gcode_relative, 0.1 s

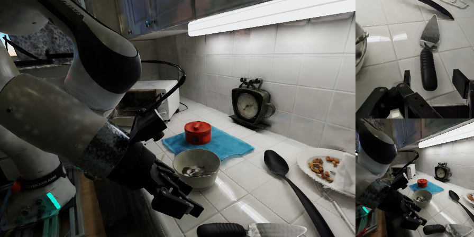R 308 -470 113, 64 -33 -69, -30 -94 18, 61. Camera 168 -686 395, 46 80 -38, 85 -53 -8

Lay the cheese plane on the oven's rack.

G91 G1 X0.0 Y0.0 Z0.0 A0.0 B0.0 C0.0 S62.2
